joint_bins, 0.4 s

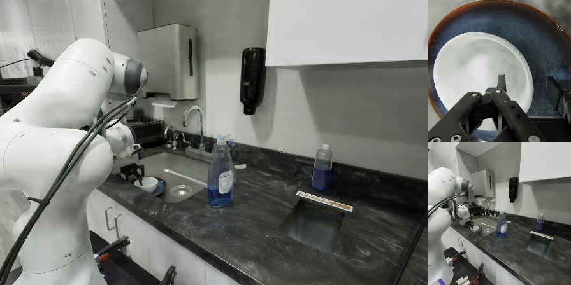R joints 28 46 19 -101 -44 138 28, 477 427 50, 17 -17 -97, -71 66 -24, 50. Camera -118 -450 558, 80 53 -27, 56 -83 1

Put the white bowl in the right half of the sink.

128 128 128 128 128 129 128 16
